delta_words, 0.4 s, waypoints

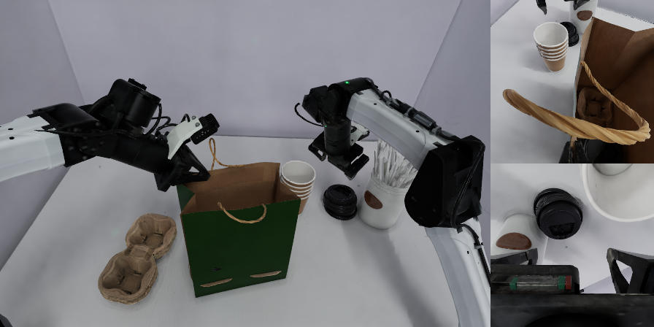R 254 527 600, 27 93 24, -64 -1 77, 87. L -69 413 437, 73 63 26, 37 -5 -93, 2. Camera 676, 2 66 75, 100 -3 0

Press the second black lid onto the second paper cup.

R right 23 down 56 away 1 tipnear 6 cw 2 tipright 3 open 1 L right 0 tipnear 1 close 1
